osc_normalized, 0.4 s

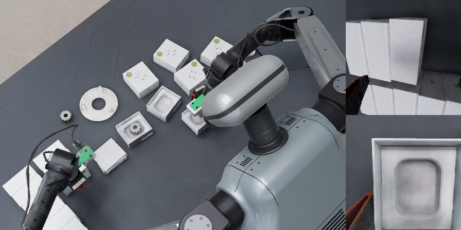R 324 -92 73, 0 33 -94, 100 -2 0, 82. L 419 374 145, 25 1 -97, -97 -6 -25, 91. Camera -81 399 1390, 32 -28 -90, -66 -75 0

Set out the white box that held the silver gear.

[-0.594, 0.391, -0.098, -0.026, -0.002, -0.001, 0.11, 0.000, 0.000, 0.000, 0.000, 0.000, 0.000, -0.99]
